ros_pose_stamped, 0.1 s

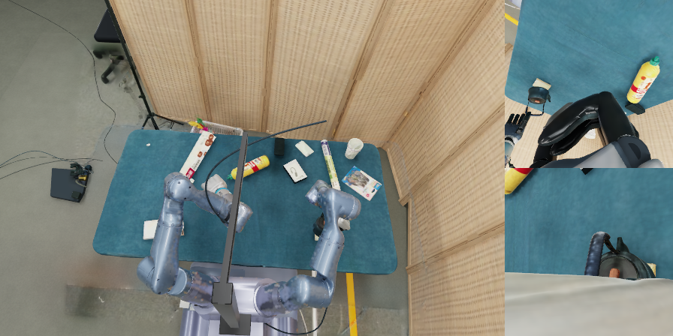R 354 -343 160, 39 47 -79, 10 -88 -47, 0, tips -15 104 93, -38 112 126, -35 80 77, -48 80 63, -63 76 56. L 375 93 294, 22 -49 -85, 79 59 -14, 32, tips 13 98 108, 33 126 131, 34 76 83, 44 79 65, 61 78 58. Camera -150 -47 1398, 51 3 -86, 10 -100 2
right_pose: {position: {x: 0.3539, y: -0.3430, z: 0.1602}, orientation: {x: -0.947, y: -0.002, z: -0.206, w: 0.247}}
right_gripper: {position: 0.0001}
right_thumb: {thumb_x: -0.0154, thumb_y: 0.1041, thumb_z: 0.0932}
right_index: {index_x: -0.0382, index_y: 0.1120, index_z: 0.1256}
right_middle: {middle_x: -0.0351, middle_y: 0.0797, middle_z: 0.0769}
right_ring: {ring_x: -0.0477, ring_y: 0.0801, ring_z: 0.0631}
right_little: {little_x: -0.0633, little_y: 0.0764, little_z: 0.0563}
left_pose: {position: {x: 0.3750, y: 0.0932, z: 0.2944}, orientation: {x: 0.413, y: 0.867, z: -0.180, w: 0.212}}
left_gripper: {position: 0.0317}
left_thumb: {thumb_x: 0.0126, thumb_y: 0.0976, thumb_z: 0.1078}
left_index: {index_x: 0.0328, index_y: 0.1258, index_z: 0.1315}
left_middle: {middle_x: 0.0342, middle_y: 0.0761, middle_z: 0.0829}
left_ring: {ring_x: 0.0440, ring_y: 0.0795, ring_z: 0.0654}
left_little: {little_x: 0.0607, little_y: 0.0775, little_z: 0.0582}

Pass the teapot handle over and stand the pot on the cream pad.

right_pose: {position: {x: 0.3528, y: -0.3450, z: 0.1581}, orientation: {x: -0.947, y: 0.011, z: -0.205, w: 0.246}}
right_gripper: {position: 0.0000}
right_thumb: {thumb_x: -0.0155, thumb_y: 0.1041, thumb_z: 0.0934}
right_index: {index_x: -0.0381, index_y: 0.1116, index_z: 0.1255}
left_pose: {position: {x: 0.3752, y: 0.0929, z: 0.2944}, orientation: {x: 0.412, y: 0.868, z: -0.180, w: 0.212}}
left_gripper: {position: 0.0380}
left_thumb: {thumb_x: 0.0126, thumb_y: 0.0977, thumb_z: 0.1076}
left_index: {index_x: 0.0328, index_y: 0.1256, index_z: 0.1314}
